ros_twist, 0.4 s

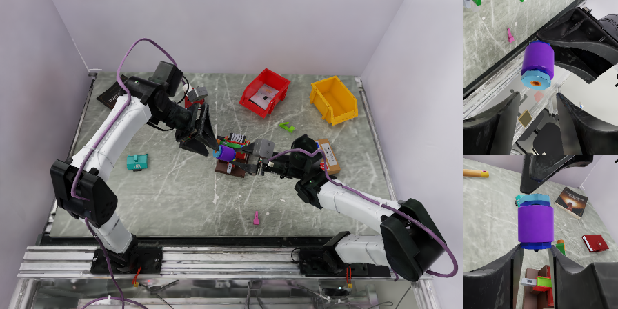R 239 -3 221, 23 97 -1, 89 -20 40, 33. L 238 63 266, -5 -77 -64, -12 -63 77, 45. Camera -200 28 953, 52 -3 -85, 0 -100 3

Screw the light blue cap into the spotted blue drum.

right_twist: {linear: {x: 0.000, y: 0.000, z: 0.000}, angular: {x: 0.00, y: 0.00, z: 0.00}}
right_gripper: {position: 0.000}
left_twist: {linear: {x: 0.001, y: -0.002, z: -0.003}, angular: {x: -0.06, y: 0.60, z: 0.43}}
left_gripper: {position: 0.046}
